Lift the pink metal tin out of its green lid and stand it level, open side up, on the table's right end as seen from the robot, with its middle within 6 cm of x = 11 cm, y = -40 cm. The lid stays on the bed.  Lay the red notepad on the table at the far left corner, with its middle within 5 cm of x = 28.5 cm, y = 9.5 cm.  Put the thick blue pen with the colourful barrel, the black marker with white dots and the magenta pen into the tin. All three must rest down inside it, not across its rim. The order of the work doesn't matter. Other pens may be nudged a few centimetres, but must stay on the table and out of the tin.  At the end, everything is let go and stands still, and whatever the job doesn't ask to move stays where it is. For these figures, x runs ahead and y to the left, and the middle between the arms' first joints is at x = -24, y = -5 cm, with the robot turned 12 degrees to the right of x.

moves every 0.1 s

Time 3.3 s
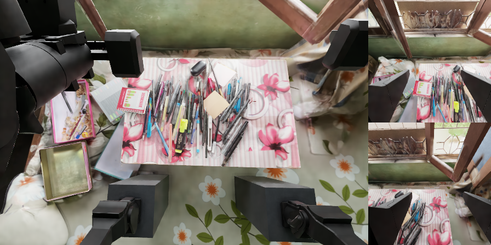C578 R572568302501565576600501498087 L459570302504566575600500495087

L499502501499500500500
L498508505496500501500
L496517510491501503500
L494526513486502505500
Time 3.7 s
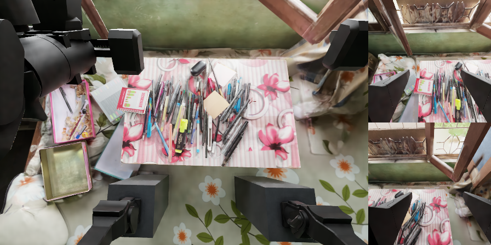C578 R572568302501565576600501498087 L458574304503573569600502494086

L492535515482502505500
L489542516480502505500
L488548515477503506500
L487553513474504506500
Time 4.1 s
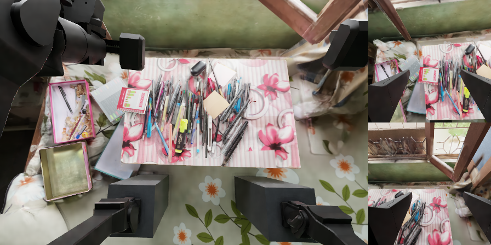C578 R572568302501565576600501498087 L454592309498590544599507489086

L486556510473505505500
L486560505472506503500
L485560501472506502500
L487559497472507501500
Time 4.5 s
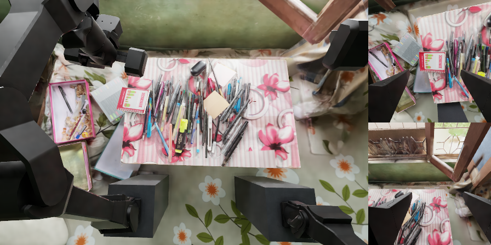C578 R572568302501565576600501498087 L448616311497600506597505478086

L488556493473507500500
L489552489475506499500
L490547487477505498500
L491540487480505497500
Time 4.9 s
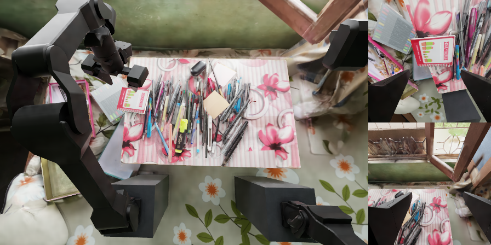C578 R572568302501565576600501498087 L444636306497596473595494470086

L493532489484504497500
L496522491489503498500
L498513495494502499500
L499505498
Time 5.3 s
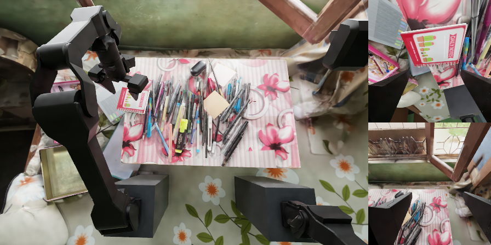C578 R572568302501565576600501498087 L442644302499591459594487468086

hold
hold
hold
hold
L497505500500500498460
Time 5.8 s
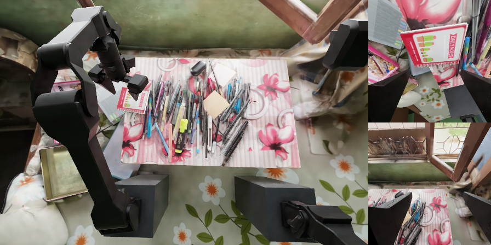C578 R572568302501565576600501498087 L442644302499591459594487468079

L494510500500500497460
L494510500499500496464
L496510499499500497486
L496509499499500497507
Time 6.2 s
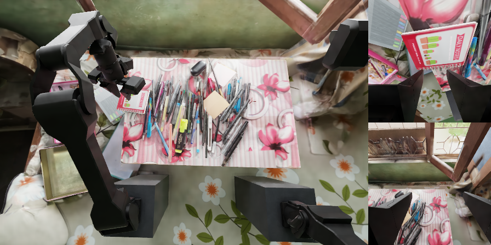C578 R572568302501565576600501498087 L440647302502591458593483468039

L496509499
L497508500499500497500
L497508500
L498507500500501498500
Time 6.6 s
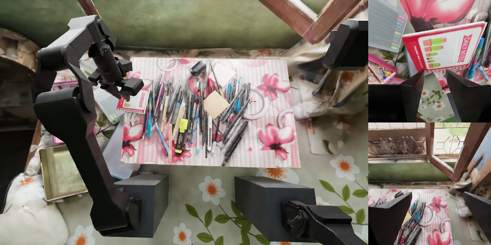C578 R572568302501565576600501498087 L439651302505590458592479468035

L498506499500500498500
L497505500
L498505499499500498500
L499504500
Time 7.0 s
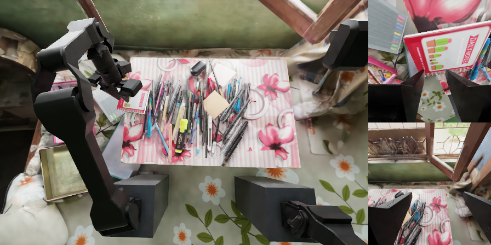C578 R572568302501565576600501498087 L438653302507590457592477468035

L500504501
L500505500
L500505501
L500505500
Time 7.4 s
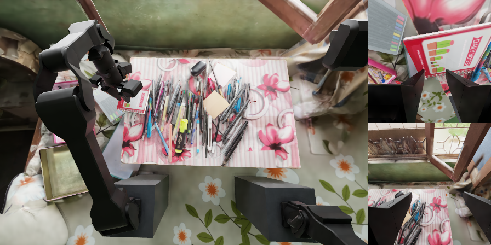C578 R572568302501565576600501498087 L438654302508590457592477468035

L500505500
L500505499
L500505499
L501505499
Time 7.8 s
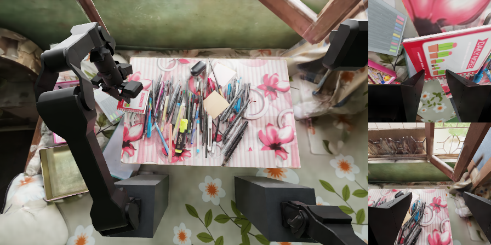C578 R572568302501565576600501498087 L438656302508590457592477468035

L501504500
L500503500
L500502500
L500502499
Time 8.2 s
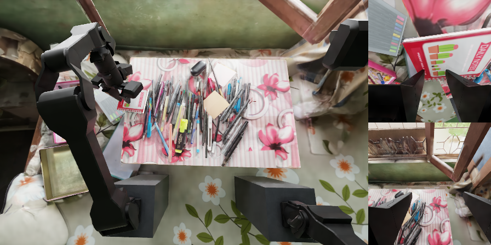C578 R572568302501565576600501498087 L438656302508590457592477468035

L500502499
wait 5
L500501500
L501503499
L501503499
L501502499
hold
hold
L500502499
hold
hold
L500502499
L500502499
L500502499
hold
L500502499
L500502499
L501501505501498499500
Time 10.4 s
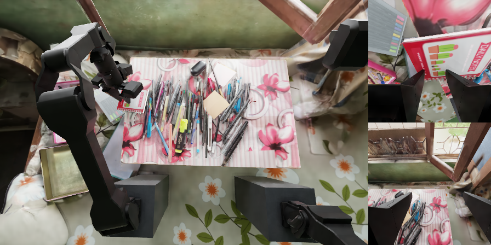C578 R572568302501565576600501498087 L438656302508590457592477468035

L502501512503496498500
L502501514504495498500
L502501516505495499500
L503500517506495499500
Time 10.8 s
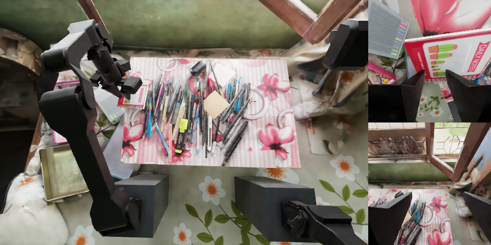C578 R572568302501565576600501498087 L438657306512591461593477473035

L503500517505495498500
L503501517505495498500
L503501517505495498500
L500500500500500500500
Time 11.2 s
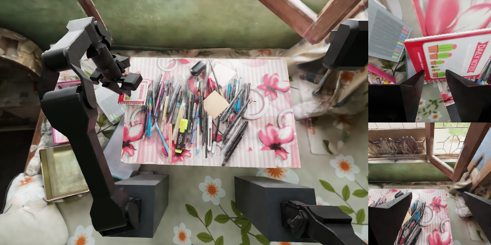C578 R572568302501565576600501498087 L438657309513592464594476475035

L500500500500500500500
L500498507506499500500
L499497509506495499500
L500500499502497499500
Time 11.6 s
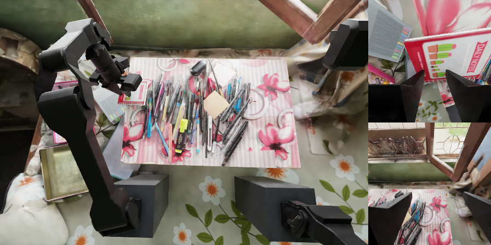C578 R572568302501565576600501498087 L438657308514593465594477476036

L501500497
L503501501
L503501506501499500500
L504501511503497499500
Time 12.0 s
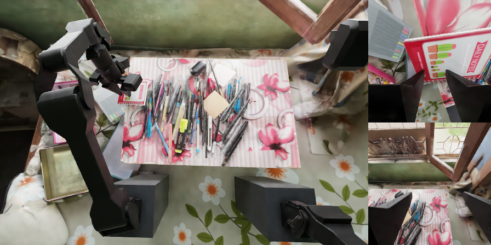C578 R572568302501565576600501498087 L438657309514593466594477476036

L504500515504496498500
L503500516505496498500
L503501516505496498500
L503500516505495499500
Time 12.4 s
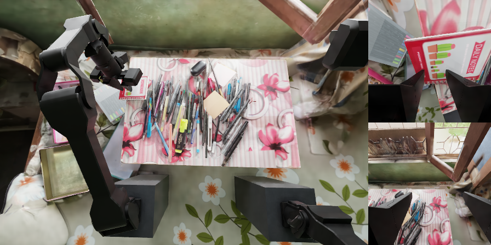C578 R572568302501565576600501498087 L439657314518594472595477480036

L503500517505495499500
L503500516505495501500
L503501516506495504500
L503501516506495505500
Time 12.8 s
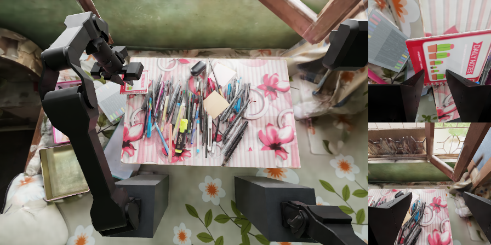C578 R572568302501565576600501498087 L439657320516597480597481486036

L502501515506495505500
L500500500500500500500
L500500500500500500500
L497498497501503498500
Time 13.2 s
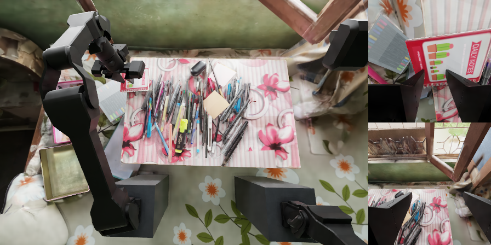C578 R572568302501565576600501498087 L440657322514598483598484486036

L499500495
L501502495
L502501504500498502500
L503501510501497503500
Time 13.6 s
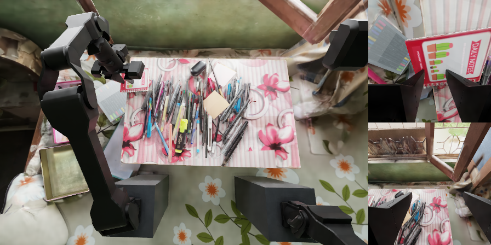C578 R572568302501565576600501498087 L439657322515597483598483486036

L502501509502498502500
L504501509503498503500
L506501511504497506500
L507501513505496508500
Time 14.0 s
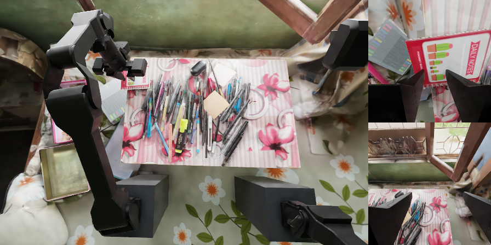C578 R572568302501565576600501498087 L441657325507599487599491490036

L508502514506496508500
L509502513506497506500
L510501513505498503500
L506501508503498501500
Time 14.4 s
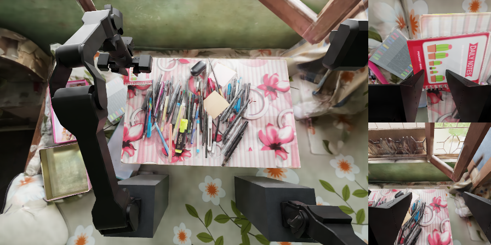C578 R572568302501565576600501498087 L443657330500600495600500494036

L504500508503498500500
L504501509504498500500
L503500511505497500500
L503501510505497500500
